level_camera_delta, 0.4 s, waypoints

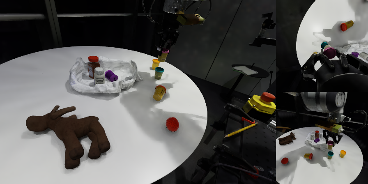R 151 200 639, 1 100 4, -75 3 -66, 51. Camera 351, 8 57 82, 99 -13 0

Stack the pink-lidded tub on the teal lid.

R505541520495502501460
